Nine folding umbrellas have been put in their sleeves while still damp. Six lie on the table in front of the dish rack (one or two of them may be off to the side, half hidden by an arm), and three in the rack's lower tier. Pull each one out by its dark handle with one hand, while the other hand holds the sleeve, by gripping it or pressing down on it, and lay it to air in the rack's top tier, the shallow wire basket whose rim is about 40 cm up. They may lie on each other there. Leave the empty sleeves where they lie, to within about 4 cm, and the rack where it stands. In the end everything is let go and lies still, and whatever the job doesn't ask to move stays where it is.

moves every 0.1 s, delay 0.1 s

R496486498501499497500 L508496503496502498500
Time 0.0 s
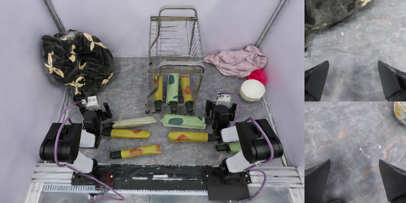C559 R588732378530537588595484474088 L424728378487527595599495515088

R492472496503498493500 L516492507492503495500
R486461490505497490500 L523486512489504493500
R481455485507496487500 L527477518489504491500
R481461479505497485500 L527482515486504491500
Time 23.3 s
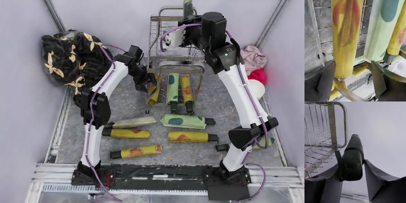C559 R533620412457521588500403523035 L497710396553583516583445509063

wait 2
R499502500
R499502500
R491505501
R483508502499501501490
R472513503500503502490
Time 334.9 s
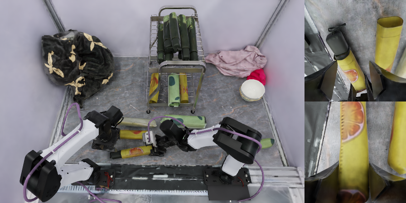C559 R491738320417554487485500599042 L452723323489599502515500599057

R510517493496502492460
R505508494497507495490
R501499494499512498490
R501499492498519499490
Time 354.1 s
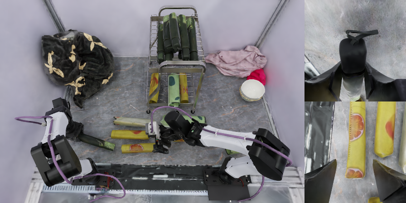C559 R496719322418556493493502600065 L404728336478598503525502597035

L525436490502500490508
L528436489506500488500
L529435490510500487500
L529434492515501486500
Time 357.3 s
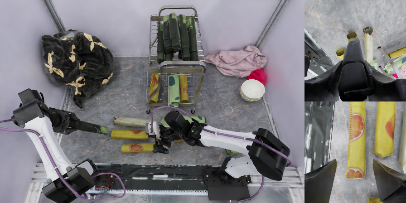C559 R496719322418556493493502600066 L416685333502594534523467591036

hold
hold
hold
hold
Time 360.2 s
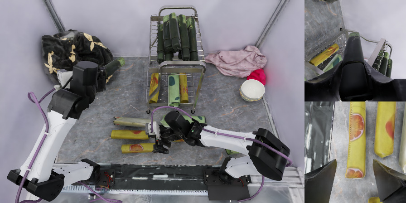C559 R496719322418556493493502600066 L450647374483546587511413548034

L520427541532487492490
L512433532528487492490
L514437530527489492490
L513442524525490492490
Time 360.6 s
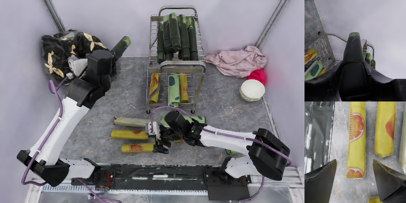C559 R496719322418556493493502600066 L459638386480531593509406534034

L517440526525490492490
L512445521523491492490
L517451520521492493490
L519456518520493493490
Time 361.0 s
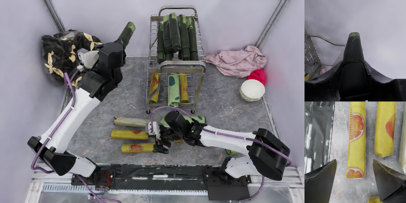C559 R496719322418556493493502600066 L466633395476521595506403523034

L525454521521493493490
L519457515519494493490
L520461514518495493490
L521462514517495493490
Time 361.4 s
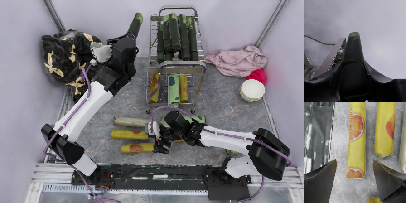C559 R496719322418556493493502600066 L475631403475514596506401516034

L525459516518495492490
L519461512517495492490
L518466508515496492490
L514467505514496493490
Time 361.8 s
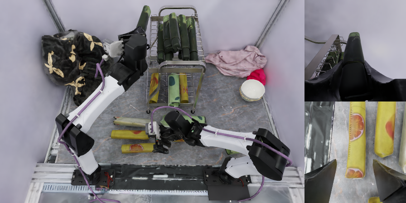C559 R496719322418556493493502600066 L484631410474508596506401510034

L512463504514496492490
L510463503514496492490
L506466499512497492490
L504467497511497492490
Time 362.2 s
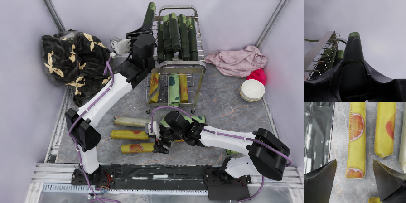C559 R496719322418556493493502600066 L490630414474504596506400506034

L503468496511497492490
L503467496511497492490
L503469496511497493490
L504471497510498493490
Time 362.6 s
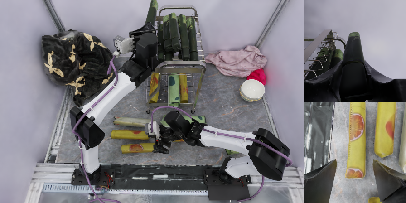C559 R496719322418556493493502600066 L493630416473502596505400503034

L504471497510498493490
L501470495509498493490
L499470493509498493490
L497469491509498493490
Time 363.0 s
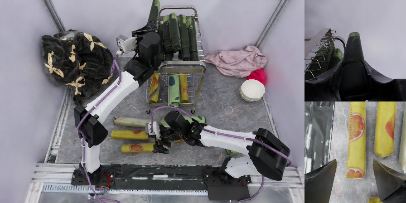C559 R496719322418556493493502600066 L495630418473501596506400502034

L496470490509498493490
L496470490509498493490
L496470490509499493490
L496472491508499493490
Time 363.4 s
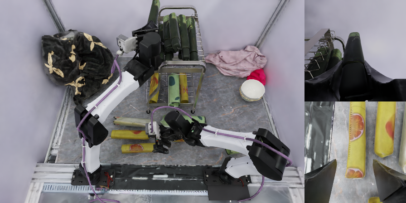C559 R496719322418556493493502600066 L495629418472500596505400501034

L496475492507499494490
L495480494505499495490
L495486496503500497490
L497493497
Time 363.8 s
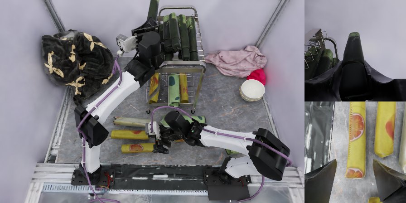C559 R496719322418556493493502600066 L495624416470496595500400495034

L498497498
L499498497
L499498497
L500498497
L500499498
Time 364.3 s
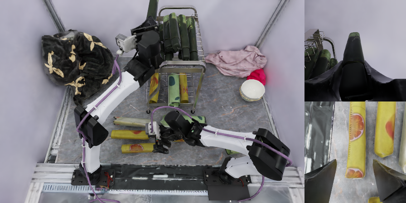C559 R496719322418556493493502600066 L494623416470495595500400494034

hold
L502504501
L504506502
L504506502
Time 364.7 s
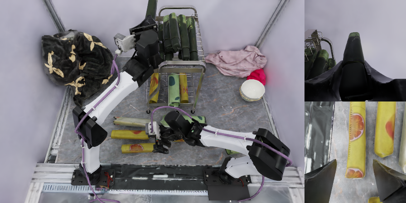C559 R496719322418556493493502600066 L493621415471495595499400494034

L503504502
L502504502
L501503502
L501503501
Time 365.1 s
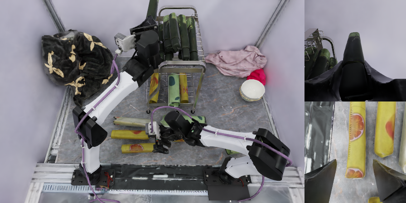C559 R496719322418556493493502600066 L494622415472495596500400495034

L501503501
L501503501
L503507501498500504490
L506510501495501508490
L511516501492503515490
L514522501488504521490
L517522500487504525490
L517521500487504527490
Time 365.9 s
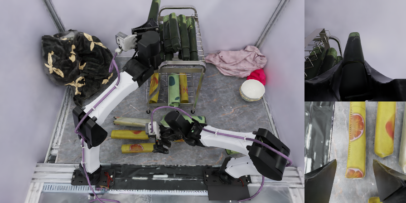C559 R496719322418556493493502600066 L495625415474498597511401501034

L516522502489503530490
L514526505490502533490
L512527506491501535490
L511524506492501535490
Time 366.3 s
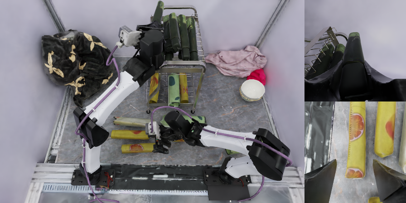C559 R496719322418556493493502600066 L498626413478501598533406508034

L511520506493501534490
L511516505495502533490
L512513505496502532490
L512511504498502532490
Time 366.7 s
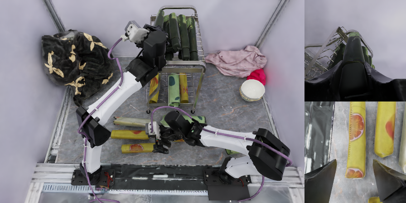C559 R496719322418556493493502600066 L500630413480501598560421513034

L513510504498502532490
L516514504498502534490
L516518504497503531505
L517519504496503528500
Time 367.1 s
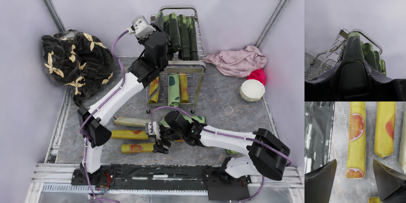C559 R496719322418556493493502600066 L502630412482497598579440512034

L517520503496504525500
L517520504496504520500
L517523504495504519500
L518525504494504519500
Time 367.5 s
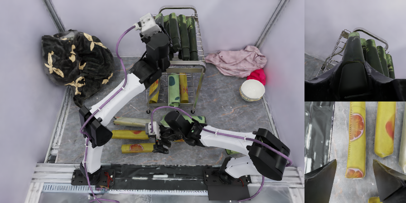C559 R496719322418556493493502600066 L503630411485495599588454511034

L518526504493504518500
L517526505494503515500
L516526505494503513500
L515527506494503511500
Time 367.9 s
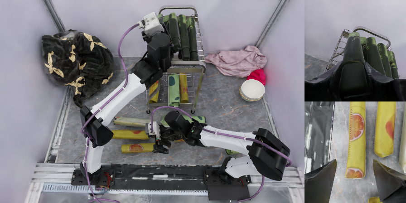C559 R496719322418556493493502600066 L504629411486495599591461510034

L515527506494503510500
L515526506494503509500
L515526506494503509500
L514526506495502509500
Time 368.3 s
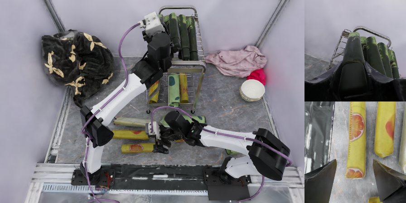C559 R496719322418556493493502600066 L504629411487495599592463510034

L513526505495502508500
L510524504495502506500
L507518503496502504500
L503511501497502503500
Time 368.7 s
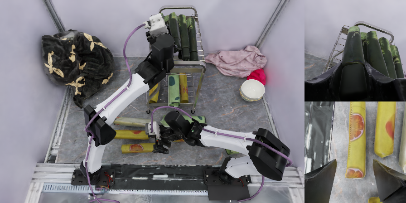C559 R496719322418556493493502600066 L507633412488497599594467511034

L503510500497501502500
L503509500498501502500
L502509500498501502500
L502508500498501502500
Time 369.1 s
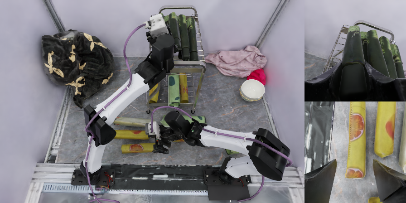C559 R496719322418556493493502600066 L507634412488497599594468510035

L502508500
L502507500
L502507500
L501507500
L501507500
L498506500498503501500
L495504500498505502500
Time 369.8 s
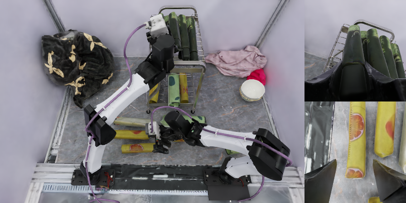C559 R496719322418556493493502600066 L507634412488497599594468510035

R509497505500504500505 L494496499500505499517
R518493510500509501505 L494486497503504497517
R530490516501515501500 L494476495505502495514
R539490521500520500500 L493467492507501493500
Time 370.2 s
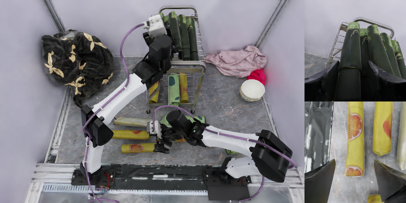C559 R498716323416555496496501600070 L507635412493499600595469506050

R534495518500519498500 L492463491508500493500
R535498518499520497500 L492458485509500492500
R538501518498521497500 L491452478510500492500
R536504516497519496500 L491450476511499492500
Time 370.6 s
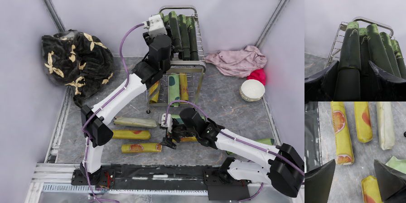C559 R508710329415552513514499599070 L507635412494499600595470506051

R539501519497521497500 L490446468511499492500
R538500519497521497500 L489443463512499491500
R535503516497519497500 L488443463512498490500
R538502518497520497500 L487443461512498488500
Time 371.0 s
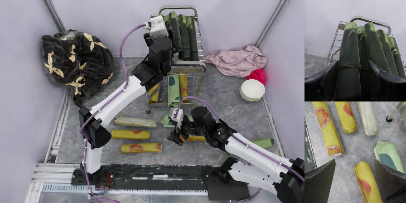C559 R518707335419551529533499594070 L508634408496498600596473503052

R539502518497520497500 L485443461512497487500
R535504515497518497500 L483446465511496487500
R537501517497520498500 L479447461511498488500
R538499517497520498500 L475450457510500489500
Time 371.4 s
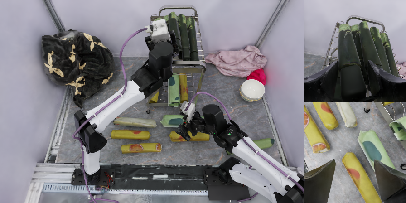C559 R529704341426550545551498586070 L510630400499496600596474500052

R534500516497518498500 L472454460510500490500
R536497518498520498500 L469453459509504492500
R536493519498520499500 L466455460509507493500
R531491518499518500500 L466457465509506493500
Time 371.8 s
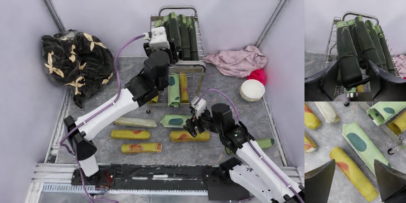C559 R539703345436551557566500575070 L509630390507497600597476492052

R535485521500519500500 L466460466508508495500
R535481522502520501500 L466466469507508497500
R531480521502517500500 L468476476505506499500
R534479522503519501500 L469482477504507501500
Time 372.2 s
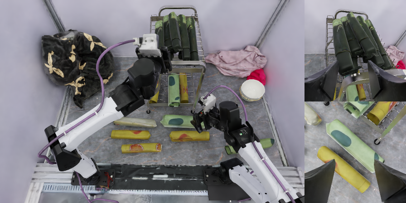C559 R549701350447552567579501562070 L506628379523496597595478477052

R536479522502520500500 L468484478503508503500
R532482520502518500500 L469486482503506503500
R535481522502519500500 L466485483503506503500
R536481523502520500500 L466486483503507503500
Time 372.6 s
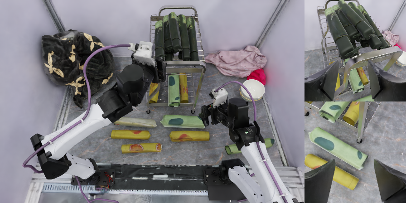C559 R559697355460550577589500546070 L503632372538502592591485462052

R533482522501518501500 L468487486504506503500
R533483521501518501500 L468491483503508505500
R529483519502516500500 L469492483503508505500
R522485515502512500500 L472490487504506504500
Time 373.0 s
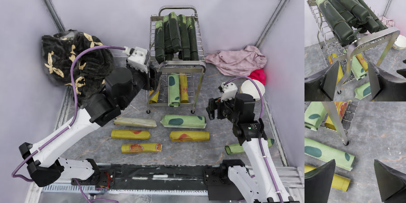C559 R568694360473551582595502531070 L499637366551510585586491450052

R514487512503508499500 L473487488504505503500
R508488509503505499500 L475485491505504502500
R505489508503504499500 L476485492505503502500
R505489508503503499500 L476483494506502501500
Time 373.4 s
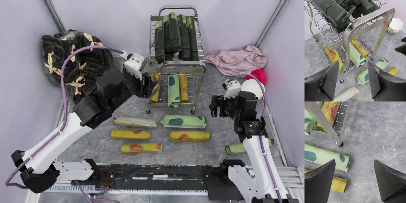C559 R572694362478551583597502525070 L496641360561519577579495439052

R504489507503503499500 L478479498508499499500
R504490507503502500500 L479477500508498498500
R502493505 L479476501509497497500
R501495504 L479475502509497497500
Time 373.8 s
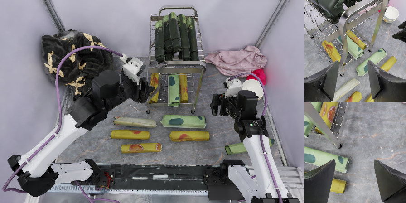C559 R573692363480550584597501523070 L494645356566525571574496433052

R501497503 L479475502509497497500
R500497502 L479474502509497497500
R500498501 L481473505510495497500
L482471507511494496500
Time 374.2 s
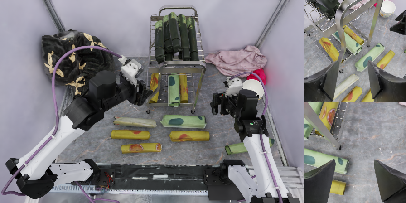C559 R573691364480549585598501522070 L493646354569528567570496429052

L483470509511493495500
L484469510511492495500
L483469511511491494500
L483469511511491494500
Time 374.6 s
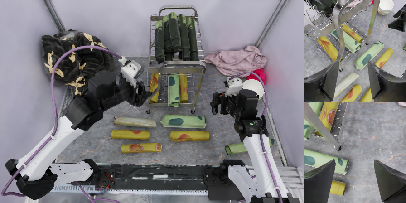C559 R573691364480549585598501522070 L492647353570529565569496428052

L484469511511491494500
L489473510510492495500
L494481509507494496500
L498489508504496498500
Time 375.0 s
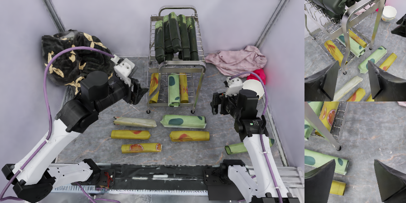C559 R573691364480549585598501522070 L489641354568521570572499431052

L500494505
L501497502
L502499501
L502499501
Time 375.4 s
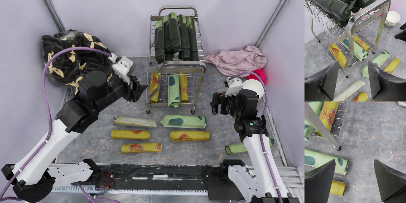C559 R573691364480549585598501522070 L488639356566518573574500433052

L502499500
L501499499
hold
hold
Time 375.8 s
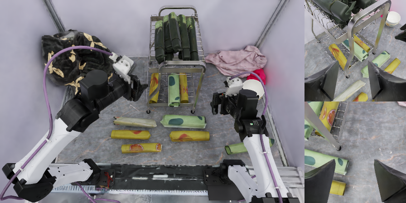C559 R573691364480549585598501522070 L488639356566518573574500433052

hold
hold
hold
hold
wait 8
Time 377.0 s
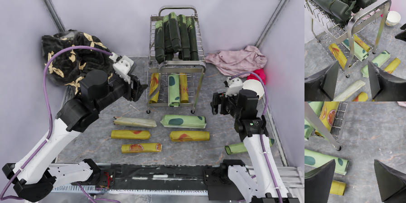C559 R573691364480549585598501522070 L488639356566519573574500433052

done
